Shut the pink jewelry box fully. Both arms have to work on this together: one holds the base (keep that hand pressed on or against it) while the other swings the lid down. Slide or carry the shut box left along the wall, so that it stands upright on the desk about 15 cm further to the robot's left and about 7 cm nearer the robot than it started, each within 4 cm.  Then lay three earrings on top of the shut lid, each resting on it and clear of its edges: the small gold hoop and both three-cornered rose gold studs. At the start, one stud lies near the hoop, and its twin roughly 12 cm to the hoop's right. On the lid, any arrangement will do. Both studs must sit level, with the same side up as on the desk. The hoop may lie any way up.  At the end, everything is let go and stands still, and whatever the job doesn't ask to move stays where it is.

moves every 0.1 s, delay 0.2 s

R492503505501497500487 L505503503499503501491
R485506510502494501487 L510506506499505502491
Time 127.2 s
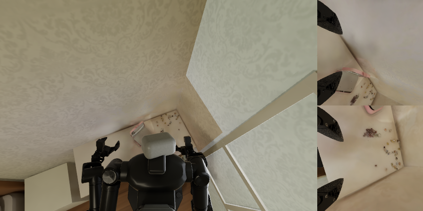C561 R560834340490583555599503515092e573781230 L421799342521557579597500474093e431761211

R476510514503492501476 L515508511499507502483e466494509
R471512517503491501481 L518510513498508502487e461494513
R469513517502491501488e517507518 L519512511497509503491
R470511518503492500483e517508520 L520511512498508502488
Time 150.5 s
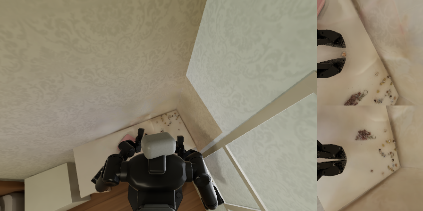C561 R550840347496579561600500506000e590780237 L477852369511574567599501483026e419789262

L501510502
L501508500
L501504500500500500481
L501503500500500500481
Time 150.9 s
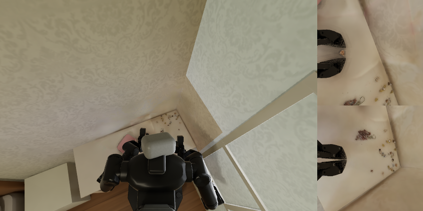C561 R550840347496579561600500506000e590780237 L478857371506574567600500491026e426792263

L501503499499500500486
L501503497499500500494
L501503497499500500494
L501503497499500500494
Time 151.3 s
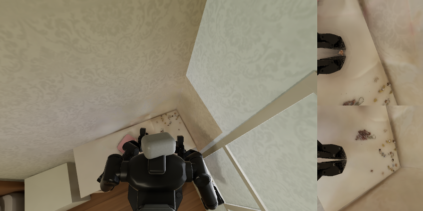C561 R550840347496579561600500506000e590780237 L478857372506574567600500491014e426792263

L501494497
L501485498
L497472498
L493463499
L494475500
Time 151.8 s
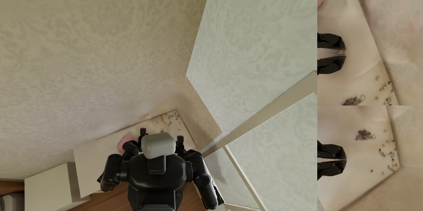C561 R550840347496579561600500506000e590780237 L479854370506575566600500491014e427792263

L496490503
L498498501
L498498501
L498498501
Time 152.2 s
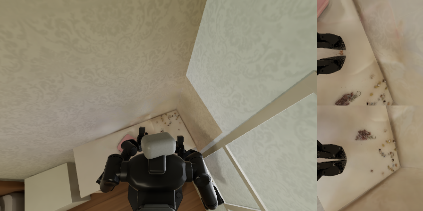C561 R550840347496579561600500506000e590780237 L478847370506575566600500491014e426792262

L498498502
L499498501
hold
hold
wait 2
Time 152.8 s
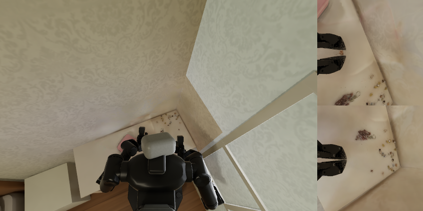C561 R550840347496579561600500506000e590780237 L477847370506574567600500491014e425791261

L489493492
L478486485
L482490489
L482492488
L478490482
L471489479
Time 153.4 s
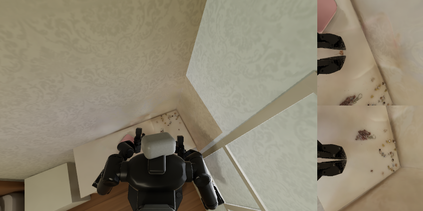C561 R550840347496579561600500506000e590780237 L471843365506574567600500491014e420789257

L480492487
L480496486
L476497482
L469498476
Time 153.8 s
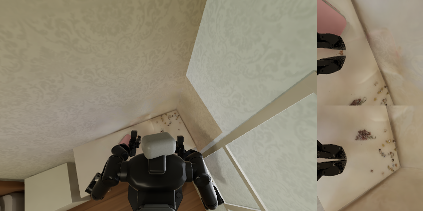C561 R550840347496579561600500506000e590780237 L462839359506574567600500491014e413783249

L479499484
L479500484e490481480
L475500482e488474475
L468502477
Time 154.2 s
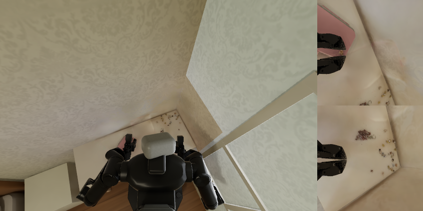C561 R550840347496579561600500506000e590780237 L454839352506575566600500491014e406775241

L479502484
L481505485
L482506486
L480509484
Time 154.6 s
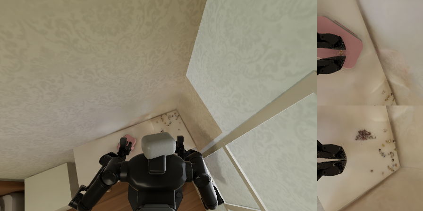C561 R550840347496579561600500506000e590780237 L444839344506574567600500491014e402764232

L484508487
L487506490
L492503494
L494505496
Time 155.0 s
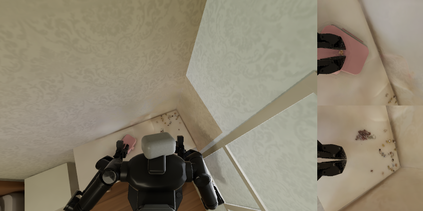C561 R550840347496579561600500506000e590780237 L438841339506574567600500491014e400757228

L495505497
L495506496
L496505496
L496505497
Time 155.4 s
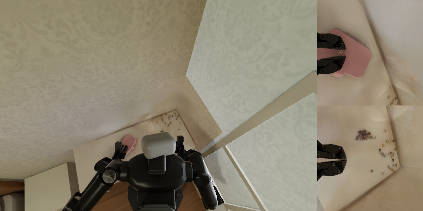C561 R550840347496579561600500506000e590780237 L436843338506574567600500491014e400755226

L496505497
L498505499
L499505499
L501503500
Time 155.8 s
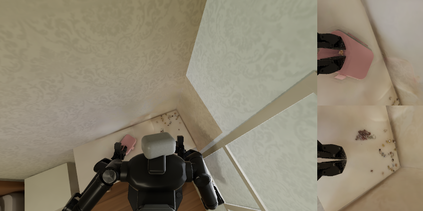C561 R550840347496579561600500506000e590780237 L434844337506574567600500491014e400755226

hold
hold
hold
hold
